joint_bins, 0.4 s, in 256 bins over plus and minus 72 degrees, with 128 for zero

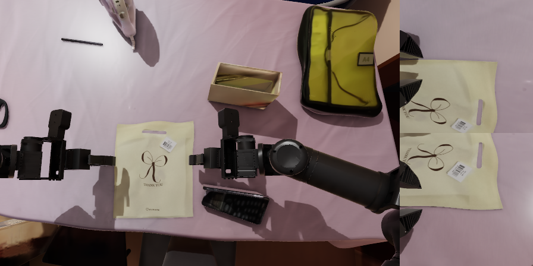R joints -89 -41 104 -111 -162 24 -43, 348 15 55, -5 48 -88, 9 -87 -48, 28. L joints 62 94 47 -110 145 56 27, 319 284 45, 5 -48 -88, 9 -87 48, 30. Camera 304 29 861, 16 -2 -99, 10 -99 3

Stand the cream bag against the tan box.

130 129 128 129 130 128 129 81 128 128 128 128 128 128 128 80
